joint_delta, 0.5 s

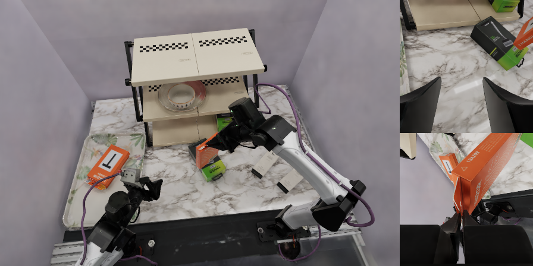R joints 36 80 90 -60 -10 90, 253 -44 302, 42 52 -74, -61 -44 -65, 2. L joints -34 13 13 -12 -7 -18, 207 185 146, 88 -42 -22, -36 -89 27, 60. Camera -140 20 962, 55 -4 -83, -10 -99 -2

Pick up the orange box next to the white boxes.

R500500500500500499498 L393638490756537592501
